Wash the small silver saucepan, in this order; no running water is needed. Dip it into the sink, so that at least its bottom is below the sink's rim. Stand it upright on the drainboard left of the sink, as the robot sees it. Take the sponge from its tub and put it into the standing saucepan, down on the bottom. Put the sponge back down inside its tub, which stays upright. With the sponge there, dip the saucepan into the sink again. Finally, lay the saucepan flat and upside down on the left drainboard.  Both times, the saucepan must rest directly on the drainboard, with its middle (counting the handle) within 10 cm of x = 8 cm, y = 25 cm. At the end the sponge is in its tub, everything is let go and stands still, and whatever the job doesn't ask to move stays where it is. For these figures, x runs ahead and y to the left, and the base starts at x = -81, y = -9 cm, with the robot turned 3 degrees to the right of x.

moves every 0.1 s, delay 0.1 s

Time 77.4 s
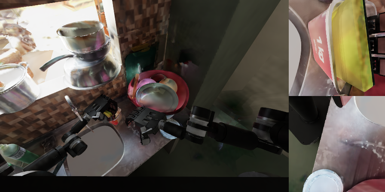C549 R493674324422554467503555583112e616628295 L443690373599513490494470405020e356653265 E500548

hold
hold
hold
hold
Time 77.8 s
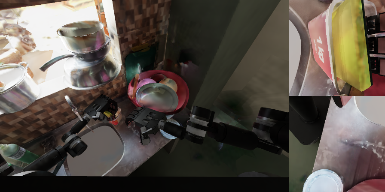C549 R493674324422554467503555583112e616628295 L443690373599513490494470405020e356653265 E500548

hold
hold
hold
hold
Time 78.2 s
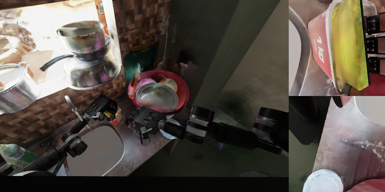C549 R493674324422554467503555583112e616628295 L443690373599513490494470405020e356653265 E500548

hold
hold
hold
hold
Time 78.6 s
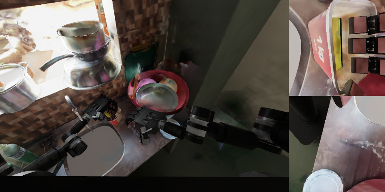C549 R493674324422554467503555583112e616628295 L443690373599513490494470405020e356653264 E500548

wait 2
L497497496501498502509
L495494492503496505509
L494494490504496505515
L493494490504496504512
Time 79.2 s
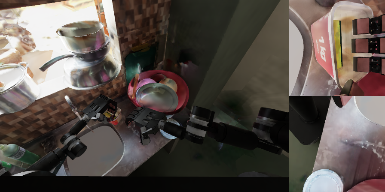C549 R493674324422554467503555583112e616628295 L442689371598518494499473404034e356654259 E500548

L494498489502496504516
L495501488500496504512
L495503488499497504515e498502484
L495505488498497504511e497501485
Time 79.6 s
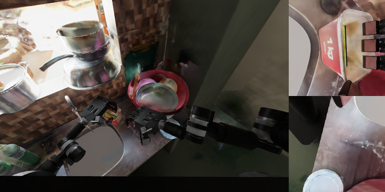C549 R493674324422554467503555583112e616628295 L439688367597525500507476403059e357656250 E500548

L496506490498498503512
L497507491498498503508
L498511495498498504500
L500513499498499503500
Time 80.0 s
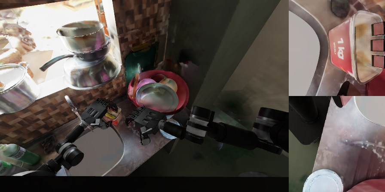C549 R493674324422554467503555583112e616628295 L437691363595531503511474404076e357657245 E500548

L501509500
L501509500498500501500
L501513501497500502500
L501511501
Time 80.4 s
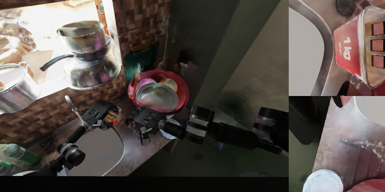C549 R493674324422554467503555583112e616628295 L438696363594534502513471405075e359657246 E500548

L501511501499500501500
L500513501499501501500
L500510500
L500511500499500501500
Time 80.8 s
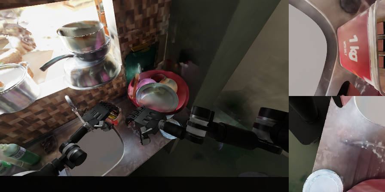C549 R493674324422554467504555583112e616628295 L438701363593536501512470405075e359657248 E500548

L500514500498500501500
L500511500e496499506
L501510501500502501500
L503511501
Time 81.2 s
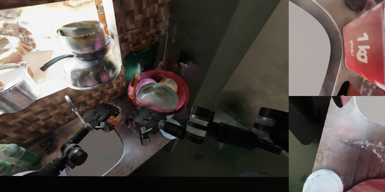C549 R493674324422554467503555583112e616628295 L438706363593537499512469406075e358657250 E500548

L505508503501504500500
L509505504501505498500
L509504506502505499495
L510503505503506499495
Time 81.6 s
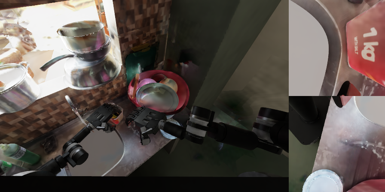C549 R493674324422554467503555583112e616628295 L441708364593535495506470405073e357655256 E500548

L510503505503506498500
L509503505502505499500e508499514
L505502504501503500500e510502504
L504502503502503500495
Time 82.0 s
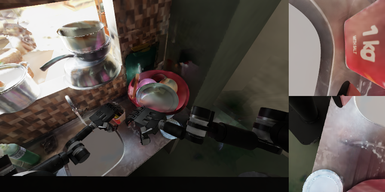C549 R493674324422554467504555583112e616628295 L445709366594533488498473404070e358654264 E500548

L507503503502504499495
L506502503502503499500
L505502504502502498495
L505502504502502498500e517503503
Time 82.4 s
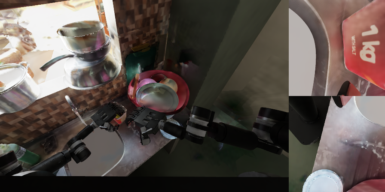C549 R493674324422554467503555583112e616628295 L447710367594532485493475403063e361654267 E500548

L504501503502501499500e516504499
L503503502503500498495
L504502503503499497495
L503502503
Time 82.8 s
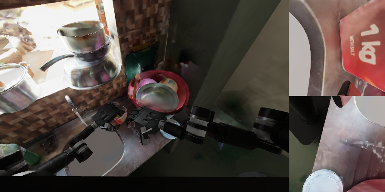C549 R493674324422554467503555583112e616628295 L449710368595529485491479403056e367654268 E500548

L503501502502500498495
L503501502502500498495
L503502503502500498500
L502501502e516502500
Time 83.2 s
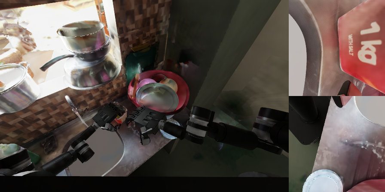C549 R493674324422554467503555583112e616628295 L450711369595527487491482402051e371655269 E500548

L502501502501500499500e516502499
L501502502502499499500
L502501502
L502501501501500498500
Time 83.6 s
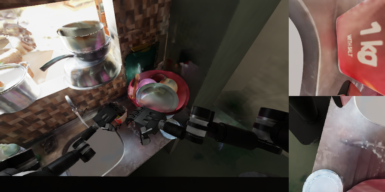C549 R493674324422554467503555583112e616628295 L451711370596525488491485402051e377655269 E500548

L501501501e516500503
L501502501501499499495
L499502501502498499495
L499501500
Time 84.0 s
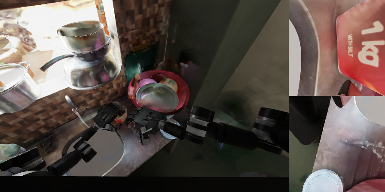C549 R493674323422554467503555583112e616628295 L451711371597523489492487401046e382655270 E500548

L499501500500499500500
L498501499
L498501499500499500500
L497501499
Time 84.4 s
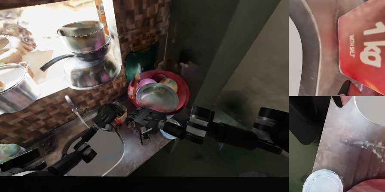C549 R493674323422554467503555583112e616628295 L450712371597523491494487401046e383655269 E500548

L498501499500499500500
hold
hold
hold
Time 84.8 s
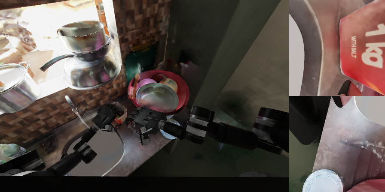C549 R493674323422554467503555583112e615627295 L450712370597523492495487401046e382656268 E500548

hold
R496502504500499500500
R492503508
R490502510
R492501508
R492501508
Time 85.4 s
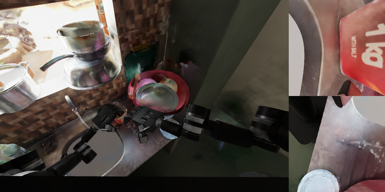C549 R490675327423554467503555583112e613626297 L450712370597523492495487401046e382656268 E500548

R491502509
R491502510
R493501508
R492501508
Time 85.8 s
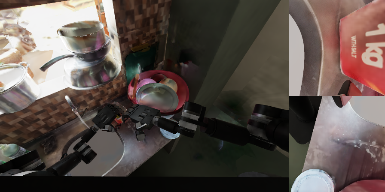C549 R487676331423554467503555583112e609625298 L450712370597523492495487401046e382656268 E500548

R491502509
R490502510499499500500
R492502508
R493502508
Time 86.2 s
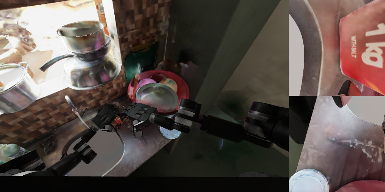C549 R483677334423554466502556583112e606623300 L450712370597523492495487401046e382656268 E500548

R493503509
R492502509
R494502507
R495502506
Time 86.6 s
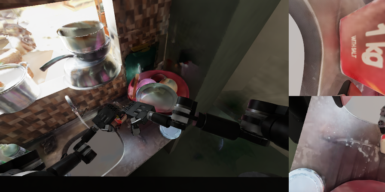C549 R481678338423554466502556583112e603621301 L450712370597523492495487401046e382656268 E500548

R496503506
R496503506
R496503506
R497502505
